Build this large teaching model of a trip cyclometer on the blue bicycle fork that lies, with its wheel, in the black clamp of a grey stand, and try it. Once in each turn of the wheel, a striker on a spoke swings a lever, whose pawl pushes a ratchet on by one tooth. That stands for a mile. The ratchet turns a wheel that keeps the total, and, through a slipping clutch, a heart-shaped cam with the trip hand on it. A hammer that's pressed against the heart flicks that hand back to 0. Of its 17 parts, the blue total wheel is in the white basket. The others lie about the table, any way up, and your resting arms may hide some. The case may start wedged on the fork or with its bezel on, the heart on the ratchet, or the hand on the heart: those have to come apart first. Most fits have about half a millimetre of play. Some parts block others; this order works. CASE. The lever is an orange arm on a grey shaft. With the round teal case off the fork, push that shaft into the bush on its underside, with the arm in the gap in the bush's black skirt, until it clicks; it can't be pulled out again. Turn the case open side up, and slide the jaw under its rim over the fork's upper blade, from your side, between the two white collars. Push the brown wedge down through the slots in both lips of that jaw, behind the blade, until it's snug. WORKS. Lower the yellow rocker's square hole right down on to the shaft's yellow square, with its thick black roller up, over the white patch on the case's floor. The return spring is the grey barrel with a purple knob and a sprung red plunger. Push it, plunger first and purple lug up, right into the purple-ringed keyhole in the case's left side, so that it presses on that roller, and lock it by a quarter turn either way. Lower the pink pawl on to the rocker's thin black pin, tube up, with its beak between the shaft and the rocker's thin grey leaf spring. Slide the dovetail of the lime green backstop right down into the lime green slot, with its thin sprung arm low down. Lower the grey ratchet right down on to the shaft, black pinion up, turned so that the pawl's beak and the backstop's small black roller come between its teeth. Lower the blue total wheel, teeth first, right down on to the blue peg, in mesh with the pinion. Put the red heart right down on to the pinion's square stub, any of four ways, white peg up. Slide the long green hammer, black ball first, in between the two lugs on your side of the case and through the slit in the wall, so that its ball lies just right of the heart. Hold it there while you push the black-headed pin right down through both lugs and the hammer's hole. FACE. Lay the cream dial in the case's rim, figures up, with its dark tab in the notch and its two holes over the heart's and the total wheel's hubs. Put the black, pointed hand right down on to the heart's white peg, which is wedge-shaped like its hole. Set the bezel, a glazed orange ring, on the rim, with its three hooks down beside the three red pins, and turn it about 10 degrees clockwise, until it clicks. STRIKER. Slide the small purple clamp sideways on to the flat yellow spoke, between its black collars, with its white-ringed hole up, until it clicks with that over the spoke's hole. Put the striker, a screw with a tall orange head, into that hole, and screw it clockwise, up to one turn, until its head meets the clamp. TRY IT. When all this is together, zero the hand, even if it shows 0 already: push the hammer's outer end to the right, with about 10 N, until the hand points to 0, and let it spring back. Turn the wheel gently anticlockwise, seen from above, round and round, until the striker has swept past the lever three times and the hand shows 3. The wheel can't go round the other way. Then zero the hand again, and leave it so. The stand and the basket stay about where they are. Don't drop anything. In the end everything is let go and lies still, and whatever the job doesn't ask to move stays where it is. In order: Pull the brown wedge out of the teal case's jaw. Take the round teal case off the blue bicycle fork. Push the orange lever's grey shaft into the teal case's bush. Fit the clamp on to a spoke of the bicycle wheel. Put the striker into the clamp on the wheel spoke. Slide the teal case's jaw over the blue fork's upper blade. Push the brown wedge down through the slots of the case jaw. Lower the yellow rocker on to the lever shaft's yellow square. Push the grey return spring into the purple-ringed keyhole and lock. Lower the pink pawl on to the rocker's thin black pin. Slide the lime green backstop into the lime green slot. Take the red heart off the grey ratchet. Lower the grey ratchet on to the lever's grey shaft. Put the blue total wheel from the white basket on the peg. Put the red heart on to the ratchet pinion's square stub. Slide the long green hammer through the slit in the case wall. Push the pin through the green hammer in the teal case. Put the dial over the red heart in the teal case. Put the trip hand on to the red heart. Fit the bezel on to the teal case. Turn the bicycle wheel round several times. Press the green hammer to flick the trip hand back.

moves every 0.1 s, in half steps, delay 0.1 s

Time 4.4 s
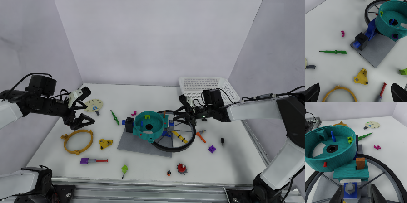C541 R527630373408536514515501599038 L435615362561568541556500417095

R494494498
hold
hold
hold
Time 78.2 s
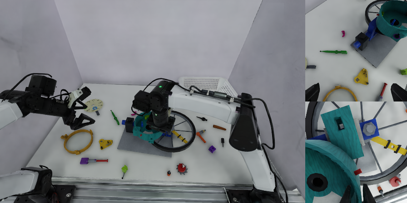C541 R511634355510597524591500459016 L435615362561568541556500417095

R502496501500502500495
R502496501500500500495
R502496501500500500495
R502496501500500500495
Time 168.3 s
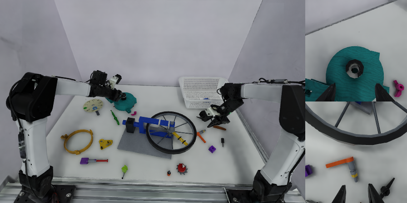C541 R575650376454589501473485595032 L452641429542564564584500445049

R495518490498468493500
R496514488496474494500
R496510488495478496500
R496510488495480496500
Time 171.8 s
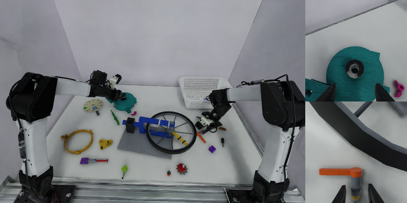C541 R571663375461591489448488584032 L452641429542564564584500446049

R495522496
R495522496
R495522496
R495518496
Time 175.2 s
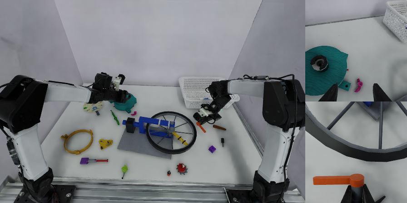C541 R569651381460591493454486588015 L467632413551556565585477453043

R454420543510520508490 L554420431497492458493
R437424536509520510490 L552410430498490454493
R431430530507518509490 L544418435497490456495
R427430530509520510490 L540424434494490455500
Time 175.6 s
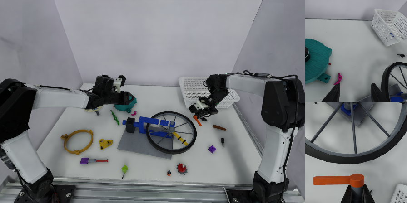C541 R562645385458591498460483590015 L474626403558551564581463455037

R423430533511522511490 L537428431492492454500
R430438531511522511490 L530436437493492457500
R424436531513520511490 L528434436491494456493
R421432534514522514490 L526434437491494456493
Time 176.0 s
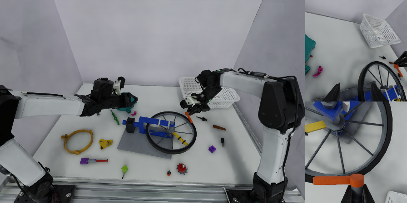C541 R551639386456590501467483593015 L479620392565544563575448459036

R420430536516520515490 L523438438490496458495
R417430533515520516490 L520440435488496457500
R417430528515520516490 L520442437488498457500
R415430526514522518490 L518444436488498459500
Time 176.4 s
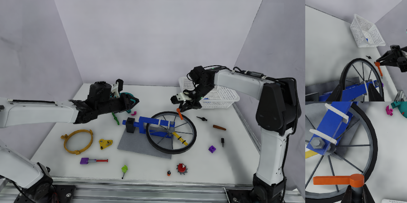C541 R539634386452587505474480595015 L483615382571537561565433464030

R413428521514522520490 L515446437486498458494
R414424519513522522490 L513448437486498458494
R416420520513520522490 L511450438484500458500
R415412517514520525490 L521458456486500463500
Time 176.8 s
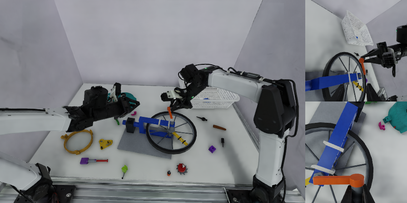C541 R526629383447584507482480596015 L485611372576529558554421469025

R416410513514520525490 L531464475489500468500
R421418511512518524490 L538470491491498473500
R441426516514516520490 L533480497493498480500
R450426520514516520490 L523484502495498485500
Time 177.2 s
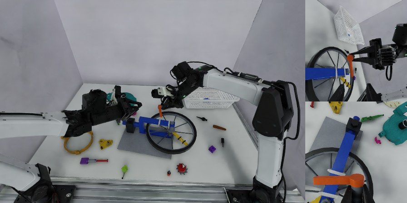C541 R514623379441580509488481597015 L489609367580523556543414474025

R457428522514514520490 L513476505500498489500
R460430521514512518490 L509470504502498488500
R461428519516510519490 L507472503504498491500
R464430521517510517490 L507472503504498491500
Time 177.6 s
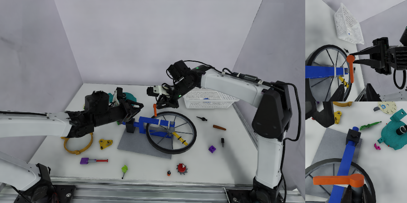C541 R508620377438578510493482598015 L490609367580523556541412477025

R470434523517510517490 L507476503503500493500
R474434524517508517490 L508478501504500495500
R473432526517508517490 L508480501
R474432524517508517490 L506484500
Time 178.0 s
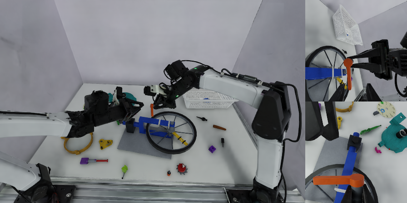C541 R505619375437577510495484599015 L490608367580521556540411477025

R472430524519506518490 L504490501
R477438526518506515490
R483440528518506513490
R486440531520506514490
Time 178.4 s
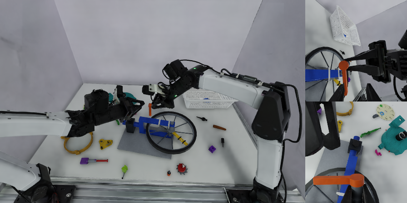C541 R503617374436576510496484599015 L491606367580519556539411476025

R488442532521504512490
R489444530519504512490
R489444530519504512490
R490450526517504511490
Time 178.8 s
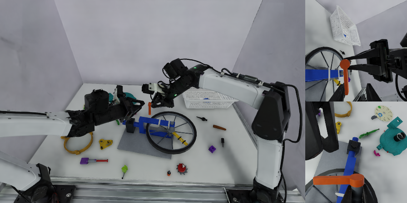C541 R502615375435575512498482598015 L491606367580519556539411476025

R495466519512502507490
R500482511507502505490
R502486505
R504492501
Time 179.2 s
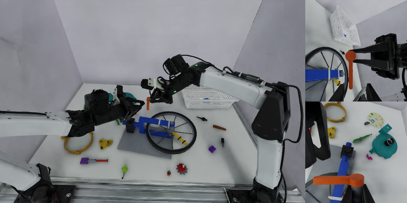C541 R501611378432571517499476597015 L491606367580519556539411476025

R503496499
R503500497
R503506497
R501508496
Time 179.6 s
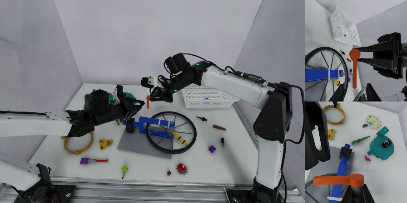C541 R501609378431570518500475597015 L491606367580519556539411476025

R501510496
R501510496
R503510499
R503508499
R501508496
R501508496 L506502507
R501508496 L514502514501500503500
R501506498 L521502519502498505500
L522500521504498506500
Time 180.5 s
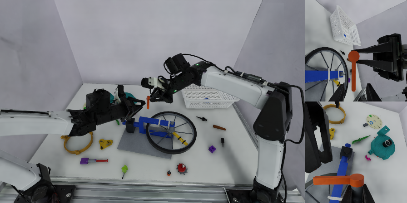C541 R501610378432571518500475597015 L493606369580520556539411476025

L514500514505498504500
L508502507
L503504503
L504502501
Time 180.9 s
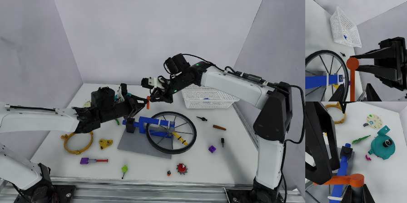C541 R501610378432571518500476597015 L495606371579520557540412476025

L507502505
L512500507
L515498510
L517498511
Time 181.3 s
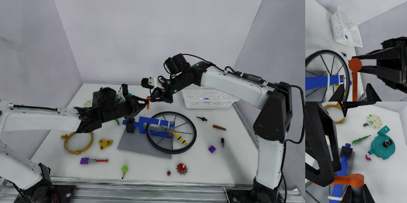C541 R501610378432571518500476597015 L496608372579522557541412476025

L512494507
L513492505
L513490505
L513488505
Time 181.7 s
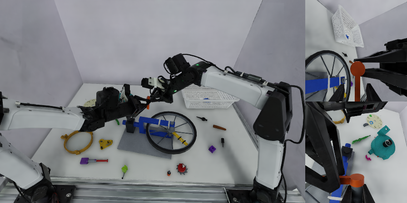C541 R501610378432571518500476597015 L497609373579523557542412477025

L510490502
L505488498505502498500
L505486498505502498500
L505486498505502498500
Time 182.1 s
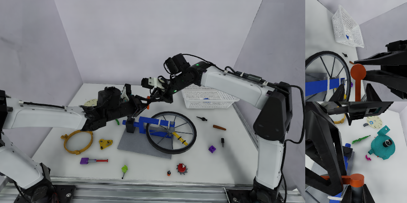C541 R501610378432571518500476597015 L498609374579523557542412477025

L505486498505502498500
L503490497
L503492497
L501494496
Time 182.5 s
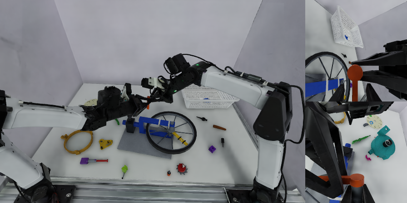C541 R501610378432571518500476597015 L498608374579522557542413476025

L501496498
hold
hold
L498500499500500500475
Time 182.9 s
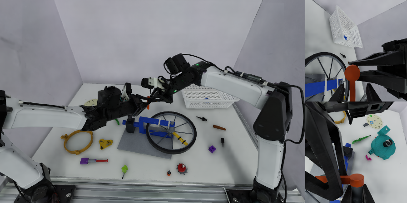C541 R501610378432571517499476597015 L499608374579521557541413475025

L498500499500500500475
L501500498500500500487
L501494498501502496495
L501494498501502496495
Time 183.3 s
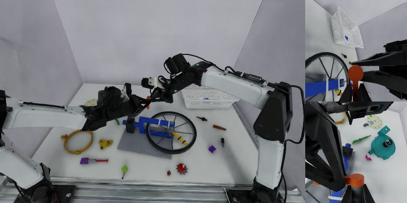C541 R501610378431571517499476597015 L498608374579522558542413476006

L501494498501500498495
L501494498
L501494498
L501496498
L501494498
L501496498
L501496498
L501496498
L501496498
L500496500
L501496498
L501496498
L501496498
L500496500
R500502500501500498514 L500496500
R500502500501500498514 L500496500
R500502500501500498513
R501500503 L496508500
R500500504 L492518503496498505495
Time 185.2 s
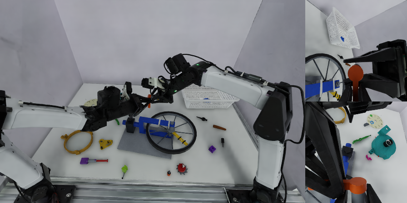C541 R501610378432571517499476597027 L500605374580518558539412473006

R500500504 L492520503495500507495
R510492502 L492520503495500507495
R520484499 L492520503495500507495
R537466493 L496518500495500507495
R552446487 L496518500496500505495
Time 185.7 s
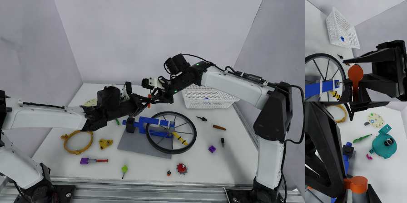C541 R502611377433572516499477597028 L500606374580518557539412473006

R549444489 L496512500
R537442488505498504500 L497508501
R518450487506496507500 L497506503
R507464488504496506500 L497504503
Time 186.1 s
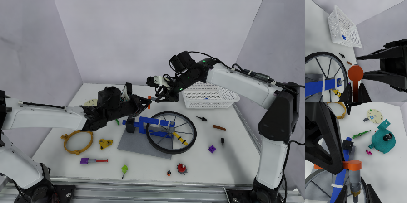C541 R507608377435574517500478598028 L499607373580520557541412474006

R505464491504496506500 L497504503
R503464493506496507500
R503464493506496507500
R502466494506498507500
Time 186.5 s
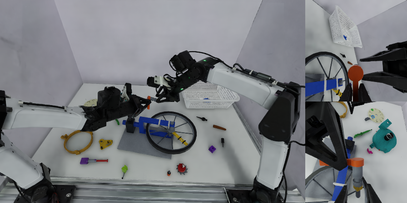C541 R508608377435574516500478598028 L499608374579521557541412475006

R501476498504498506500
R500490500
R499504504
R500510504
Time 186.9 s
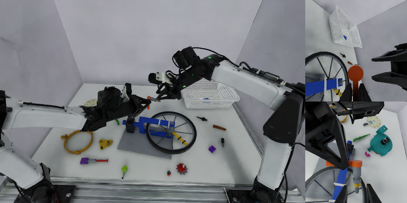C541 R508603376432571517499476597028 L499608374579521557541412475006

R500510504
R499510504
R499508504
R497508503
R499508504
R499508504
R497508503
R528506504496506500500 L496500509503498508495
R559506507493514502500 L490500520506498513495
R586504509491518501500 L485500529507498520495
R577492501495516502500 L488498527506498517495
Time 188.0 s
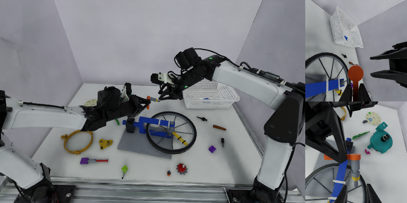C541 R513605377433572518502478598028 L498609375579522558544414474006

R573476493497516507500 L495494537507500522495
R574482481495516509500 L501496543508500524495
R585494479491518507500 L502500556508500531495
R571494488493518508500 L503512548507500528495
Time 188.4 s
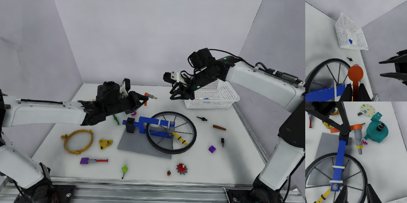C541 R525605378434572522511480597028 L496607380576526560551419470006

R568494485493518508500 L501526548503502533495
R569502477492518510500 L497530548502502535495
R582510471490520509500 L495524558504502536495
R569504477493518508500 L495520547504502529495
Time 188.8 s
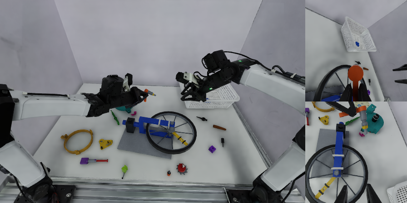C541 R537605377435572526521484597028 L495608388571533561561428468006

R564502473495518509500 L492524544501504530495
R561510468492518510500 L490526543500506534495
R575524460488522508500 L488524553501506537495
R561516468490518509500 L489522545501504530495
